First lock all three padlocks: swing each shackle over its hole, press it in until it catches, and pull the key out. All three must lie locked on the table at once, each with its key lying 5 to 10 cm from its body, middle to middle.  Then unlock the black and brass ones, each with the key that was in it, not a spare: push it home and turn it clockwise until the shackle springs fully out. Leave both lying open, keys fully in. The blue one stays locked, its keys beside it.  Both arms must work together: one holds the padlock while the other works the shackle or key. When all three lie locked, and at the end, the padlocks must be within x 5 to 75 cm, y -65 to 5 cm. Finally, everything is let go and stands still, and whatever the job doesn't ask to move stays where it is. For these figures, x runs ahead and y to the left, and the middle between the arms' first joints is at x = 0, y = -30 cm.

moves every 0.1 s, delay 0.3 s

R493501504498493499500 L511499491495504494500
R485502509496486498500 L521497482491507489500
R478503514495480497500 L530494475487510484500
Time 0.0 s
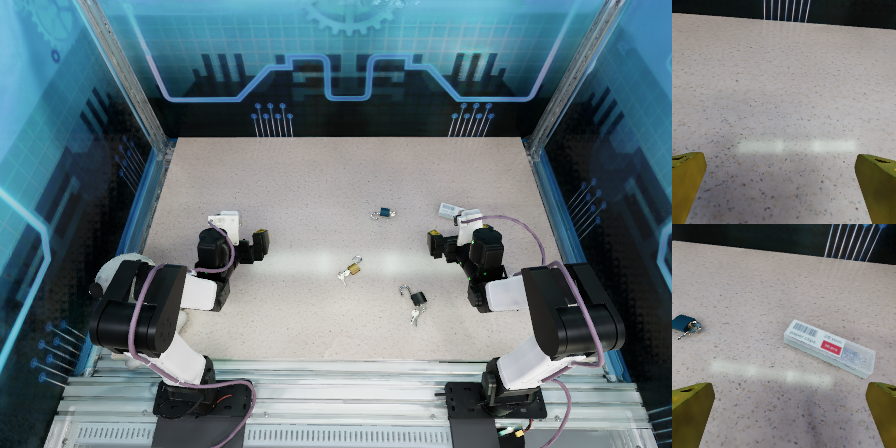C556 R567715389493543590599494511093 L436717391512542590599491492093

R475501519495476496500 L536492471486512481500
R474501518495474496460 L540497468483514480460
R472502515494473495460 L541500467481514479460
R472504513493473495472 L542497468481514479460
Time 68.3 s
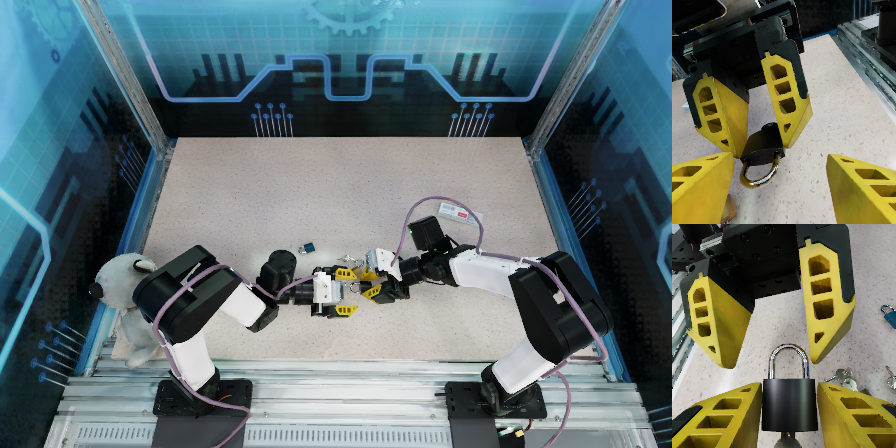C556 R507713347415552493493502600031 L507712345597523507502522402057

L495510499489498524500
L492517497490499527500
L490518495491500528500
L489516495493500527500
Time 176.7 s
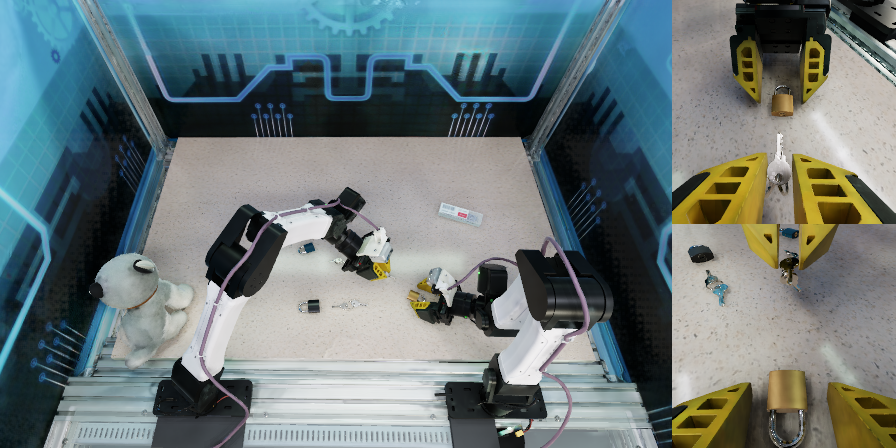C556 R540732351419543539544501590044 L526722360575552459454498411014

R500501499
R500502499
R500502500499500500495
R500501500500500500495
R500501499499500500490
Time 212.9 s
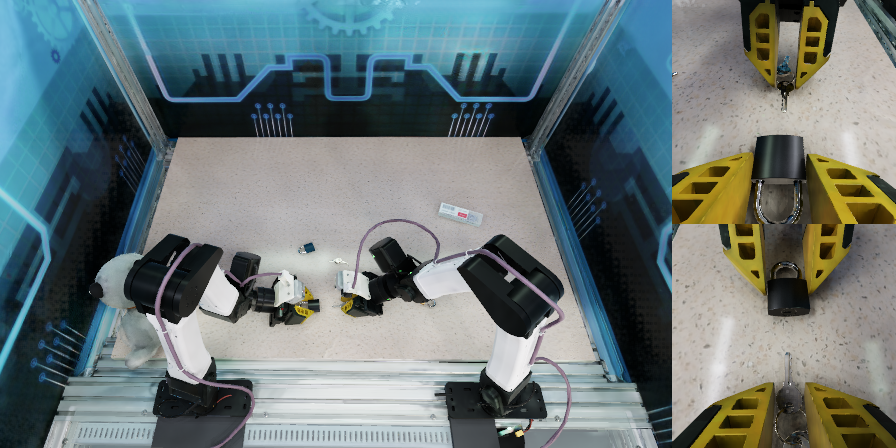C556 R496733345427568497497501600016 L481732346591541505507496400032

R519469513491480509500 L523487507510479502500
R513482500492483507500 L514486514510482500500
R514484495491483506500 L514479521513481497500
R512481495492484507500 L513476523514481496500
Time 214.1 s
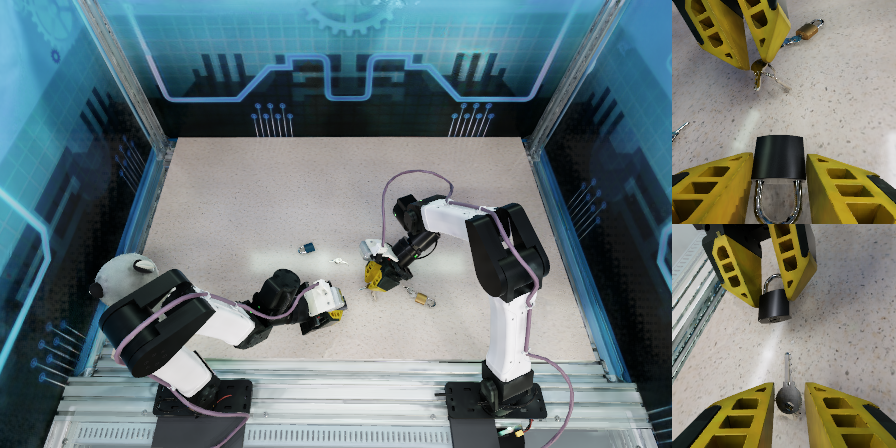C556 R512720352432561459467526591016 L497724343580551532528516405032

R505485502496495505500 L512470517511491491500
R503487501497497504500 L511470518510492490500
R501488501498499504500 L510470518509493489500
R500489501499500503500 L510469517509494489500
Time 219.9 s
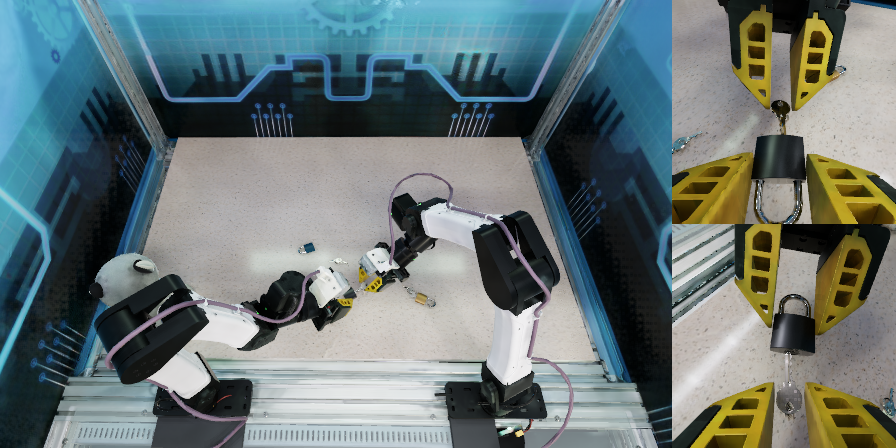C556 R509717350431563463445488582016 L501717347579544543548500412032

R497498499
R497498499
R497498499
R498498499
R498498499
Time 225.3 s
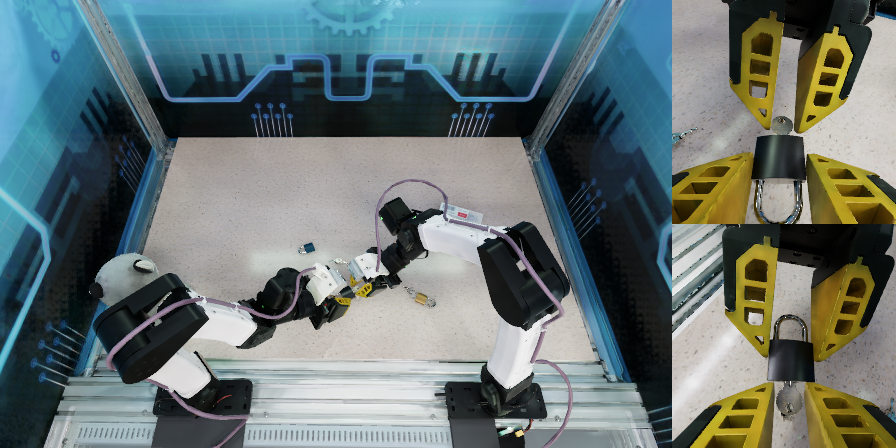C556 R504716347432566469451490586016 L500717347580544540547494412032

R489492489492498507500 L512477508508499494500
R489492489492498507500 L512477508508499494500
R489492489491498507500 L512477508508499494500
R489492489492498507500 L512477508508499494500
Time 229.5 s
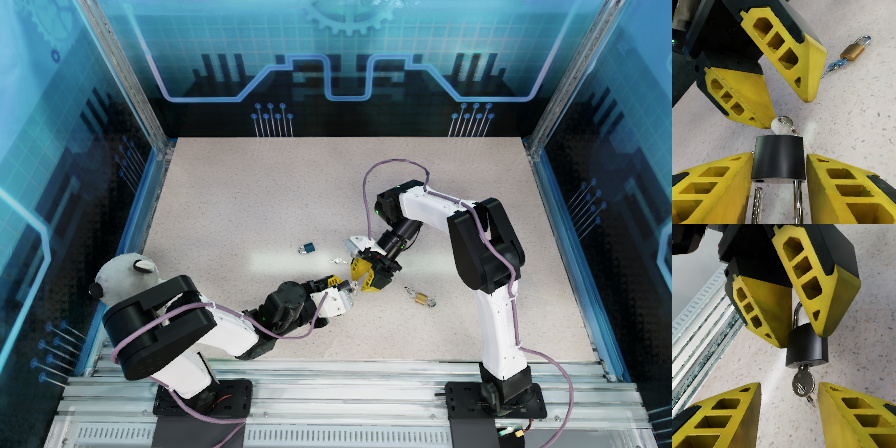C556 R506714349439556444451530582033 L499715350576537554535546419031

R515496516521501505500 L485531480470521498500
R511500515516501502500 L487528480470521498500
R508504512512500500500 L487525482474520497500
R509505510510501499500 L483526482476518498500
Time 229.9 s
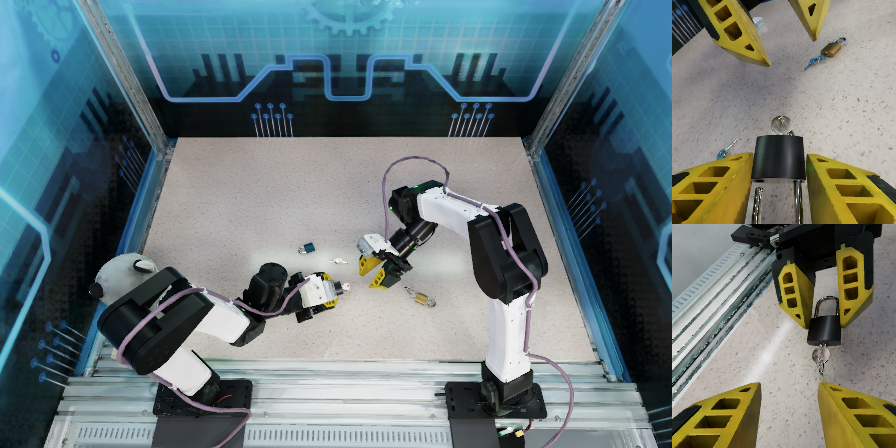C556 R510709350433558453451513586033 L493719350584541536526528408031

R509505509509501498500 L477527481480513499500
R509505509509501498500 L475525480484510500500
R508503508508501497500 L477521480488507500500
R507503507507500497500 L484517481489506501500
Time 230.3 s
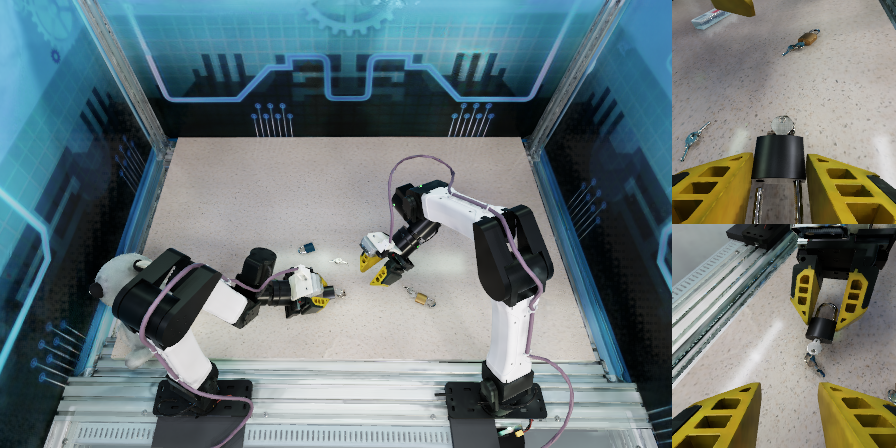C556 R510709351432558456450507586033 L489725351589542517514511402031

R505503504504500497500 L485515480488505501500
R504504502502500497500 L484515479487504501500
R502504500 L483514480487503501500
R501502499 L484514480486503501500
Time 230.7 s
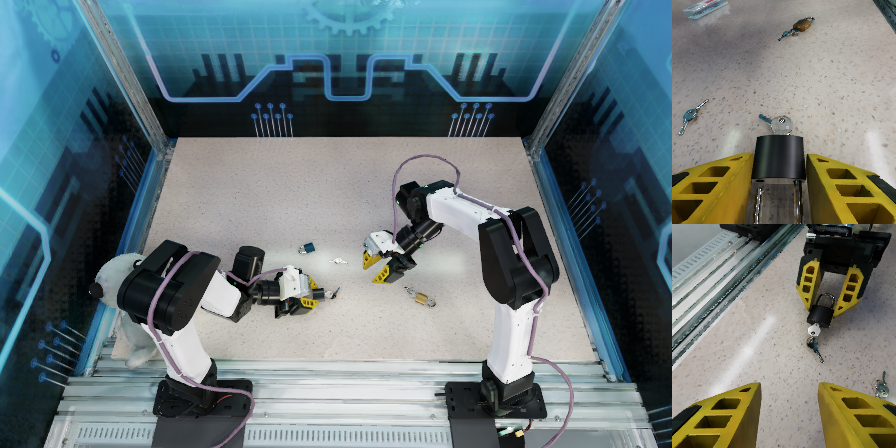C556 R512709353431560460451502587033 L484728351590542513510509401031

L486514478486503501500
L486514478486503501500
L486513478486502501500
L487513478485502501500
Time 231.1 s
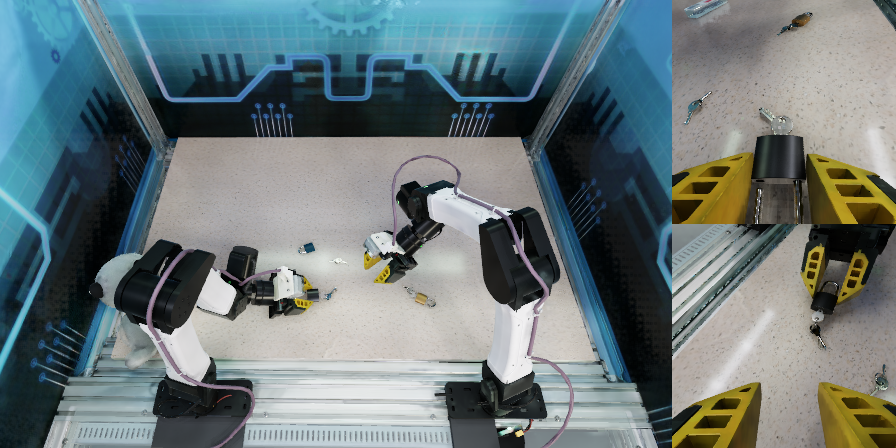C556 R513710353433563461451501587033 L480728351590541512509511401031

L491512478485502500500
L493511478485502500500
L495510479484501500500
L495511479484501501500
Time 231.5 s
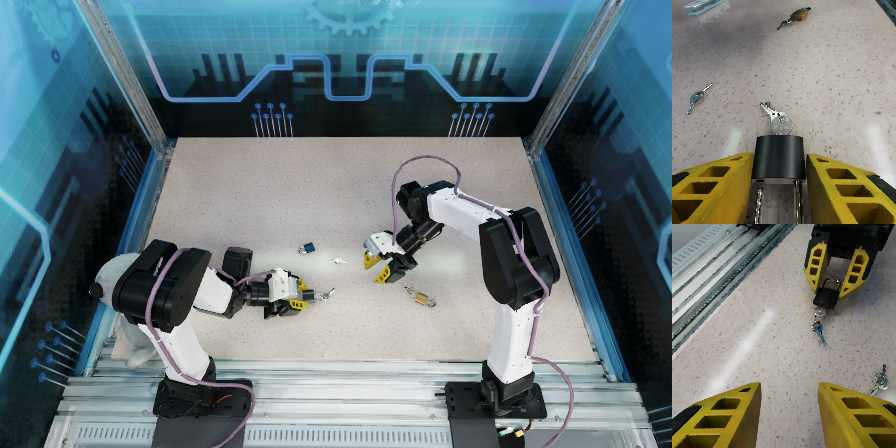C556 R513710353433563461451501587033 L477729351590542512508512401031

L495511479484501501500
L495511480484501501500
L495510481485501501500
L496509484487500501500
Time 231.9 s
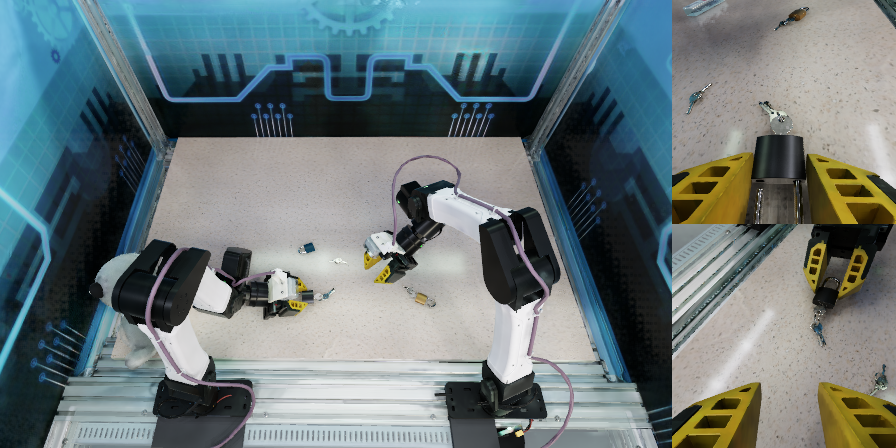C556 R513710353433563461451501587033 L477729350590541511507512401031

L497508486489500501500
L498506489491500501500
L498505491493500501500
L499504494495500500500
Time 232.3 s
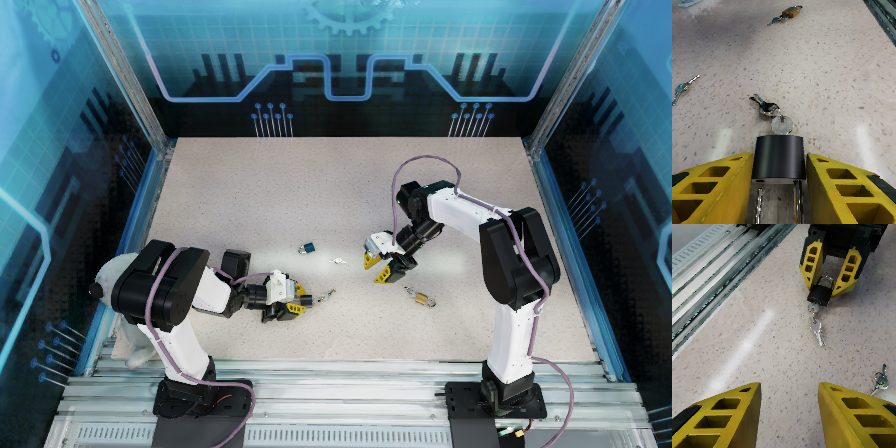C556 R513710353433563461451502587033 L476730348590542508507505400031

L500502497
hold
hold
hold
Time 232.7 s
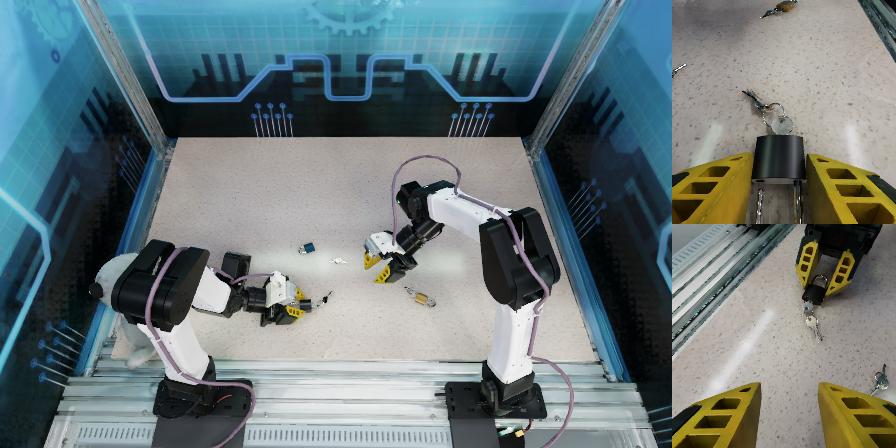C556 R513710353433563461451502587033 L476732345590543505507499400031

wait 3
L500499500500500500515
L500499500500500500515
L500500500501500500511
hold
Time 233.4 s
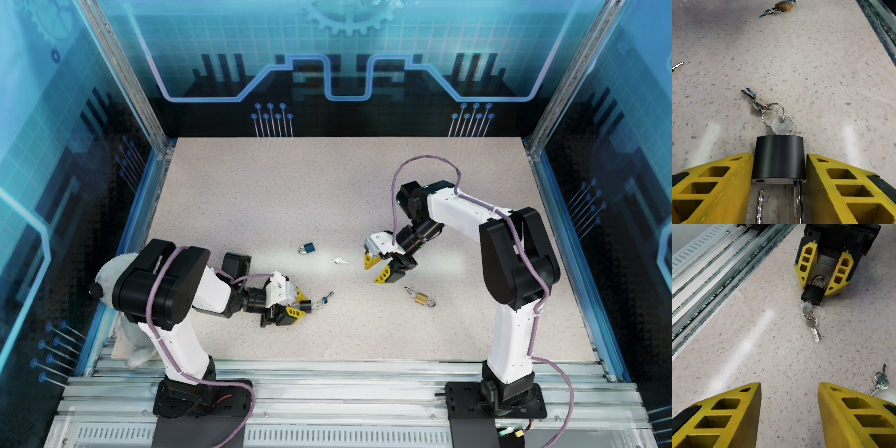C556 R513710353433563461451502587033 L476732345590543505506498400034

hold
hold
L497484501
L496467501
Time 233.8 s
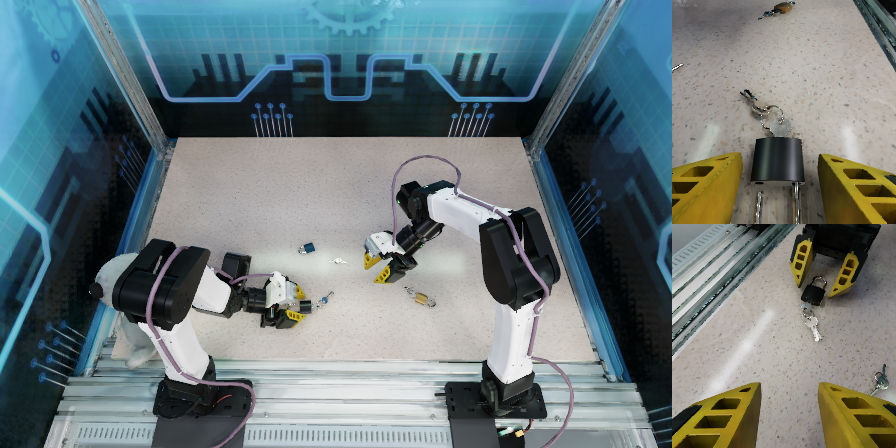C556 R513710353433563461451502587033 L476732345590543505506498400046

L485455500
L477452499
L480471496497501501500
L490487489494503501500
L499498485494504501500
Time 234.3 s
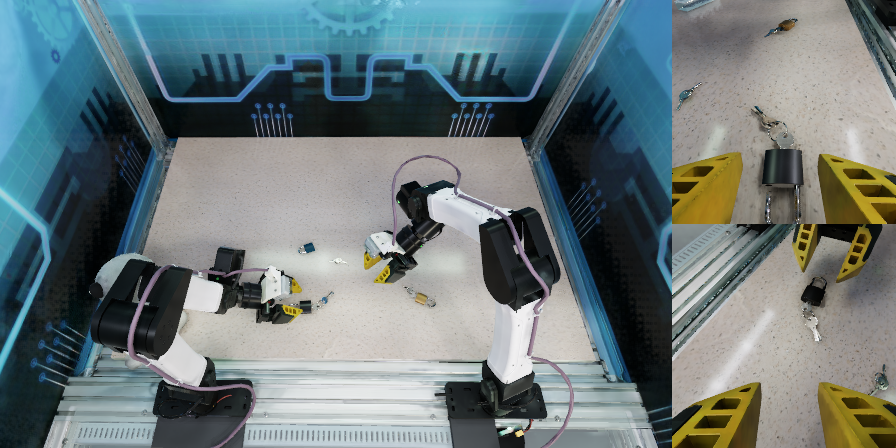C556 R513710353433563461451502587033 L474724345590542507507501400046

L501497491497503501500
L501495497
L501494499
L501494501
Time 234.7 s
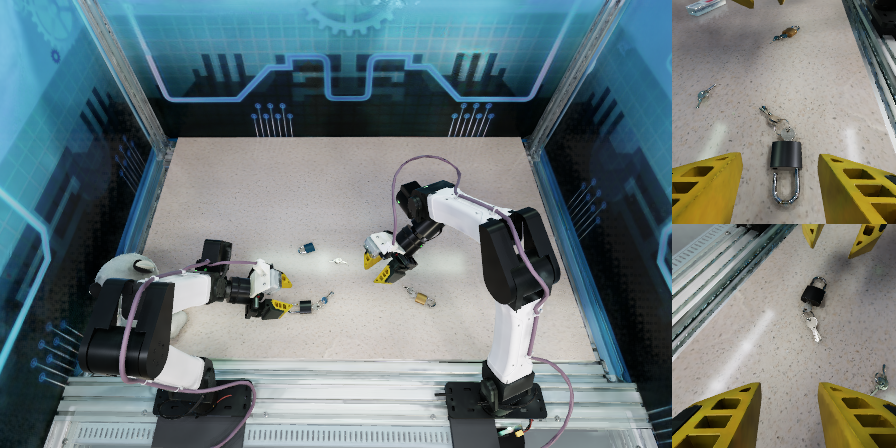C556 R513710353433563461451502587033 L469718346590543508509499400046

L501494502
L501496502
L501498501
hold
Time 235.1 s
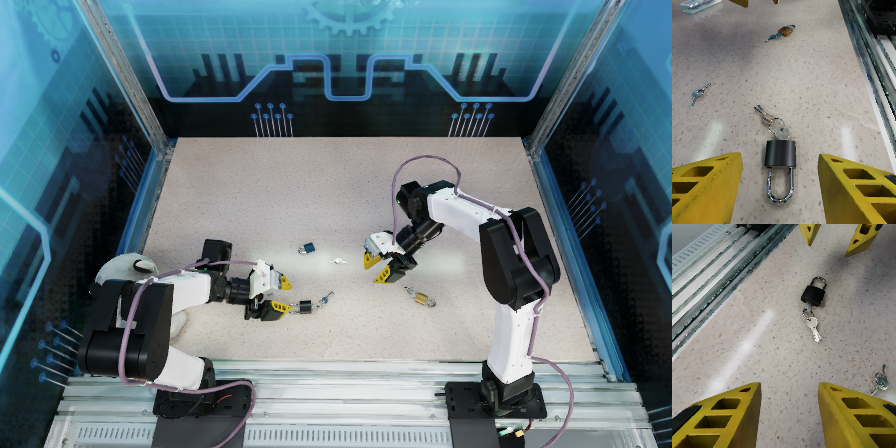C556 R513710353433563461451502587033 L469718345590544506508498400046

hold
hold
hold
hold
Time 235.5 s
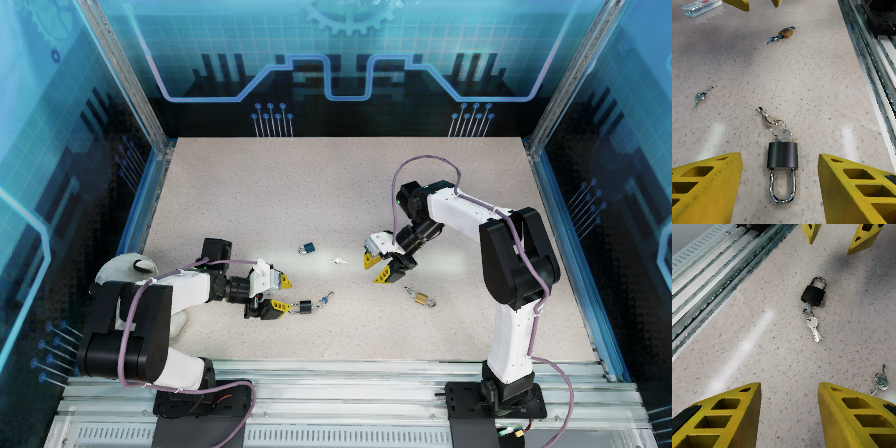C556 R513710353433563461451502587033 L469717345590543506507499400046

hold
hold
hold
hold
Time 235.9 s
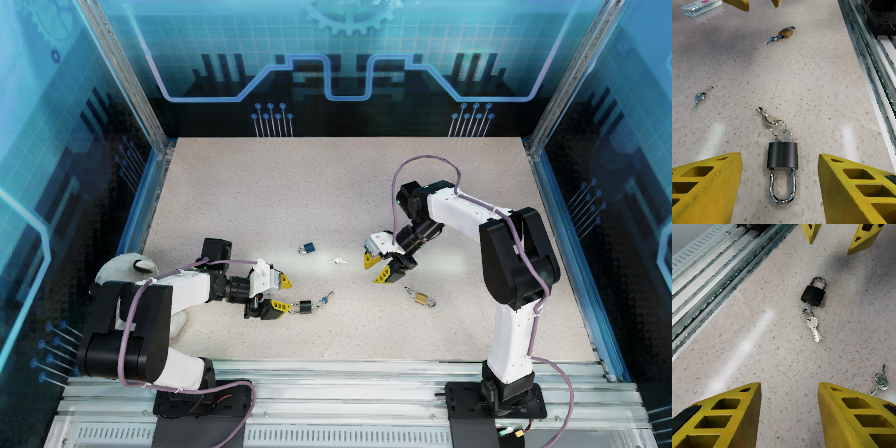C556 R513710353433563461451502587033 L469717345590543506507499400046

hold
hold
hold
hold
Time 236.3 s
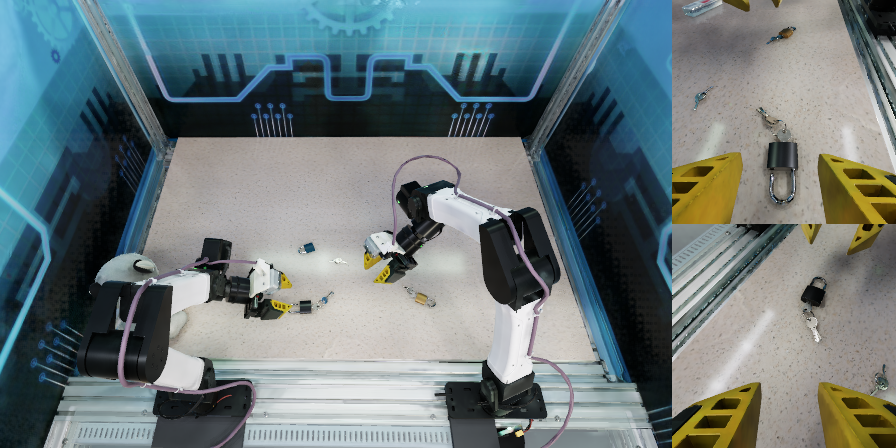C556 R513710353433563461451502587033 L469717345590543506507499400046

done
